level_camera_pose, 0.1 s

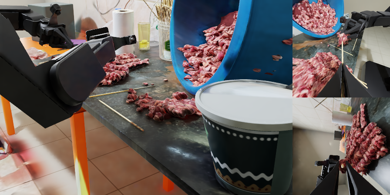R -153 234 1010, -23 16 96, 19 97 -11, 17. L -257 253 1077, 81 35 -48, -51 0 -86, 3. Camera 389, 0 38 92, 100 0 0
R462558503477516596519597489017 L436563519581535452449500414003

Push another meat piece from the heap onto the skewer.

R462558503477516596519597489032 L436563519581535452449500414000
